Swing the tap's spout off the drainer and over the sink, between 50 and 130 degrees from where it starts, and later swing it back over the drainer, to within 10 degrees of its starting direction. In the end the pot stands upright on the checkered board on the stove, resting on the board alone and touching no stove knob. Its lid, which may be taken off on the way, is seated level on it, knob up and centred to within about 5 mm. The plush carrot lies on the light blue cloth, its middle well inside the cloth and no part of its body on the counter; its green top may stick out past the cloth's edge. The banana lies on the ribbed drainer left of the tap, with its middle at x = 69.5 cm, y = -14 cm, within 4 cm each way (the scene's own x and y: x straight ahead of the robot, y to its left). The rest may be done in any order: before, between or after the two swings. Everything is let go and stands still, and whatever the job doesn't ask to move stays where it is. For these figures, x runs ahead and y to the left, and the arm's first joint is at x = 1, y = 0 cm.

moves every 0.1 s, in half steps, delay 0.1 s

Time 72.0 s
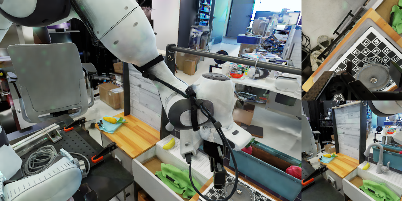C527 R551628358513599495514504599060e446496359

hold
hold
hold
hold
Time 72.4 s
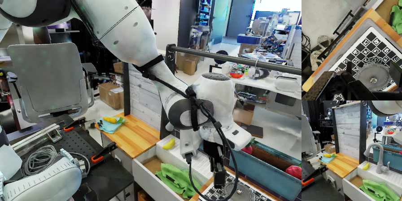C527 R551628358513599495514504599060e446496359

done
